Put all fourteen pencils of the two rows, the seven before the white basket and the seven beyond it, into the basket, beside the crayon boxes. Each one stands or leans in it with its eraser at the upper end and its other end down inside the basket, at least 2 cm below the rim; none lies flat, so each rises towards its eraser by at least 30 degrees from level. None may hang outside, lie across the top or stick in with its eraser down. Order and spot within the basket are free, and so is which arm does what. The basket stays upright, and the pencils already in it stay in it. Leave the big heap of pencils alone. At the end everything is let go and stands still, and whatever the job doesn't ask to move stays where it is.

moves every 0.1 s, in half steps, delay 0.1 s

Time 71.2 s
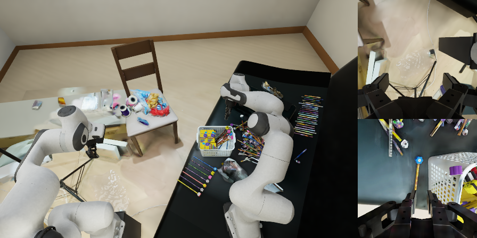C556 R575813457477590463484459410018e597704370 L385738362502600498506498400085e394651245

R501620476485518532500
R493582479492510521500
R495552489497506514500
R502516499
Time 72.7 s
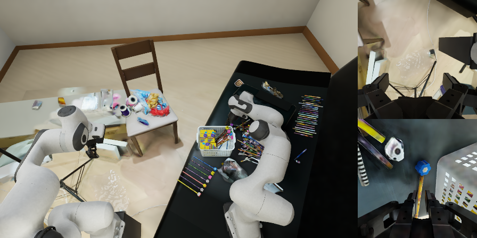C556 R575840448457581460483450415013e604724371 L385738362502600498506498400085e394651245

R501514491
R501504497
R498504496
R500506496
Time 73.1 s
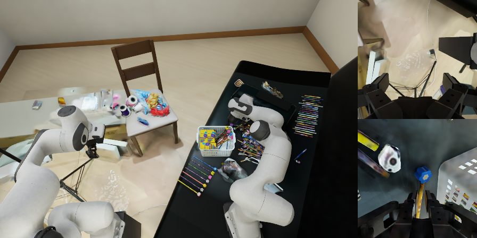C556 R575842447457581460483450415013e604724371 L385738362502600498506498400085e394651245

R501506497
R501504497500500500487
R501504497500500500487
R501504497500500500490
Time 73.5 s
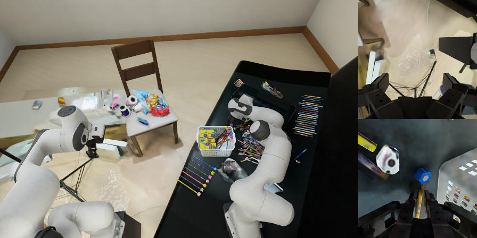C556 R575843446457581460483450415006e604724371 L385738362502600498506498400085e394651245

R502504499500500500494
R502504499500500500494
R502504499500500500494
R502504499
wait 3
R500484511 L520510496500504500460
R500466522 L543522493500506500460
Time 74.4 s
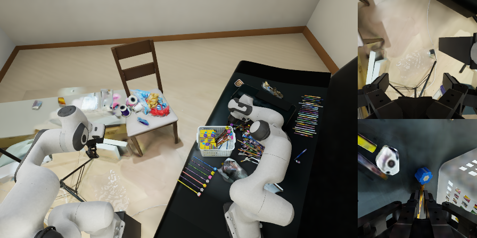C556 R575843446457581461483450415006e604723371 L386738361502600498505498400082e393651245

R500424546500498496494 L589544484503512501460
R499394559503496492494 L615558479504518500460
R499376570507494486494 L636570473504520500460
R503378568510494483494 L637572474504520498462
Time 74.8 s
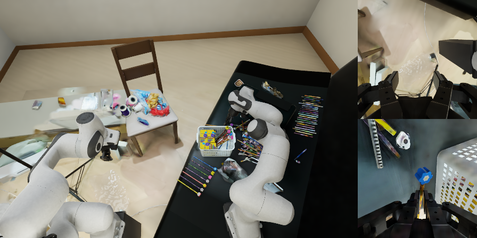C556 R575824458462585463482454413006e599719373 L408749357501600499493499400047e391651245

R505384563510492478494 L640572477504520498471
R502380562512490477494 L643572478504520500479
R489390526513488475494 L643572478504522500488
R488428497511492480494 L584544488502512499500
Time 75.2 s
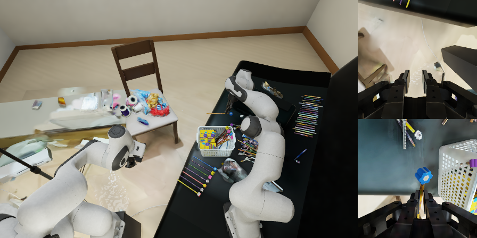C556 R575800471478593469483466408006e592708372 L437763352501600502476502403018e391647254

R483426466513490475494 L582544489502510499500
R479438446517488473494 L601550487504518500500
R473448442514492477494 L594546482502514499500
R463464413512492477494 L595550484500512500500
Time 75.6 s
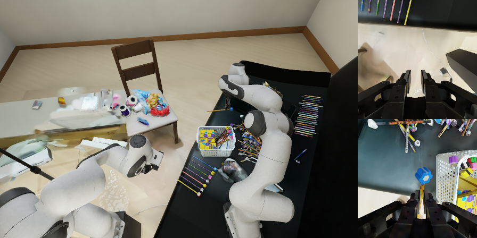C556 R570786461496597478485477404006e589685365 L457774347502600503467503406018e396644267

R488490446509494485494 L535518507503508501500
R477474421513492479494 L591544483503514501500
R465458402518490475494 L614560478502518499500
R453456374520488470494 L647574477504520498500
